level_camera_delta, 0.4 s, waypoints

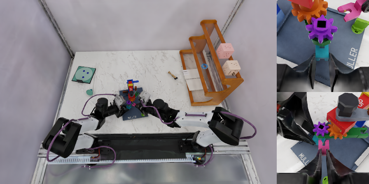R -17 826 384, -80 28 53, 55 -1 83, 7. L -87 900 400, 80 36 48, 52 -3 -85, 20. Camera 953, -1 87 50, 100 1 0

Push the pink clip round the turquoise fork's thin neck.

R500500500500500500493 L502497500500501499480
